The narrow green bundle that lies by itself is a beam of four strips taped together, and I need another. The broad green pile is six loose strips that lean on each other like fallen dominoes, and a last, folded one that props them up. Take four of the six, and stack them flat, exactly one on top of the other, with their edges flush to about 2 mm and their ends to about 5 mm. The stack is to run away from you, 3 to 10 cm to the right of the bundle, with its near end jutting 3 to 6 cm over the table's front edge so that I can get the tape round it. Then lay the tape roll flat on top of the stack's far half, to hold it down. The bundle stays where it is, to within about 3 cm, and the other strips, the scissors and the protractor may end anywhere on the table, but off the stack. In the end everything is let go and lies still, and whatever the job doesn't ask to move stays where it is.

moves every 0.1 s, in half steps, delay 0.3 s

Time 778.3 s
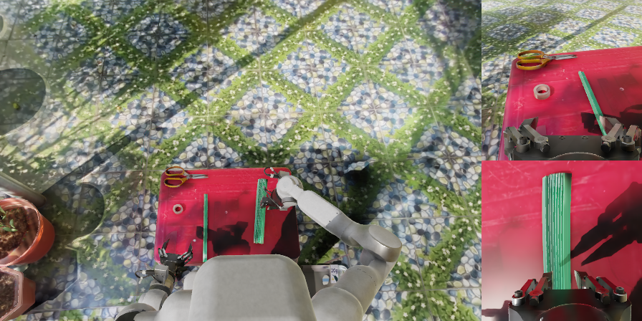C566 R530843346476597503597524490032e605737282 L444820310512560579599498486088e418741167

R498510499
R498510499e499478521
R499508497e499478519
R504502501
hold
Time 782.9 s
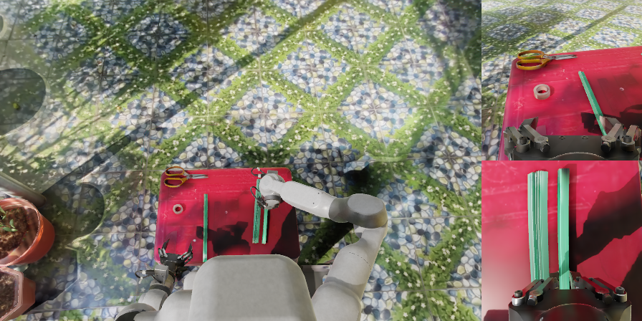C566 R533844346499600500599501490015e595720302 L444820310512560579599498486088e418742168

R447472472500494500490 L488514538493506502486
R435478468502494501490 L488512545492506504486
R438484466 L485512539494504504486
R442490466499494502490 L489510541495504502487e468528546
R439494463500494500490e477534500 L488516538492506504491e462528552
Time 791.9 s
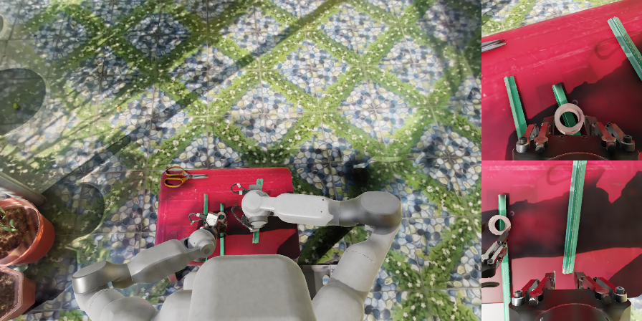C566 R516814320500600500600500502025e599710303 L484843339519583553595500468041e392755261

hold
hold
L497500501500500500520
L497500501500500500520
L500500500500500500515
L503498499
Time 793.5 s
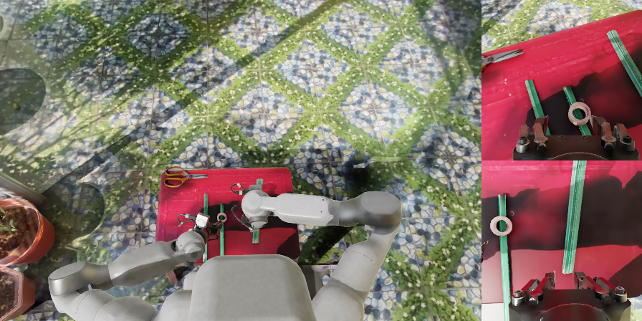C566 R516814320500600500600500502025e599710303 L477826333519583553595499468060e381745260

hold
hold
hold
hold
hold
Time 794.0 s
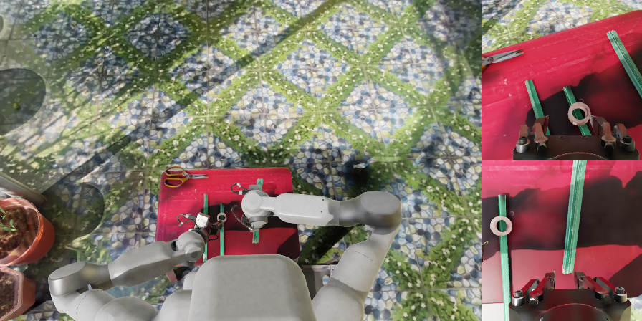C566 R516814320500600500600500502025e599710303 L477826333519583553595500467060e381745260

hold
hold
hold
hold
hold
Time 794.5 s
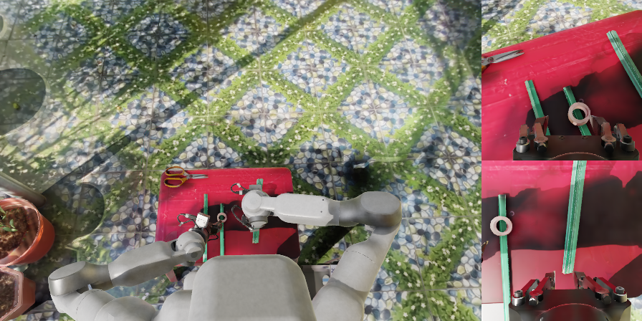C566 R516814320500600500600500502025e599710303 L477826333519583553595500467060e381745260

done
